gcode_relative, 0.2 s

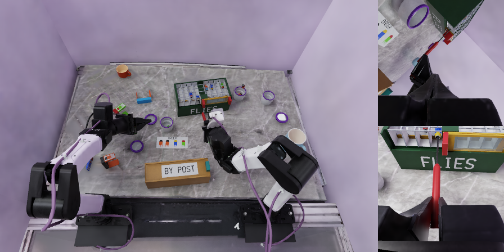R 348 -88 98, 95 20 -25, 21 -98 0, 12. L 332 159 161, 59 -59 -55, 71 6 70, 0. Camera -164 16 965, 51 -3 -86, -1 -100 2

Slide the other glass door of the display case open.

T1 G91 G1 X0.9 Y0.4 Z-0.2 A0.0 B0.0 C0.0 S0.0
